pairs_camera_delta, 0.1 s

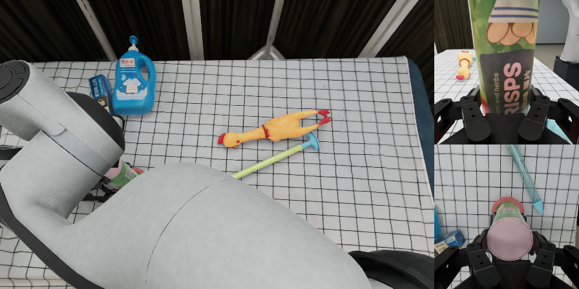R -247 46 645, 2 37 93, -3 93 -36, 61. L -246 92 766, 99 12 10, -8 93 -35, 59. Camera 852, -1 -36 -93

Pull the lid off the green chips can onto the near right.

R: position x=-1 y=-7 z=-11 rotation rx=+0.0 ry=-0.8 rz=-0.1 grip=-40 | L: position x=-5 y=+5 z=+18 rotation rx=-0.4 ry=-2.0 rz=-0.8 grip=-40
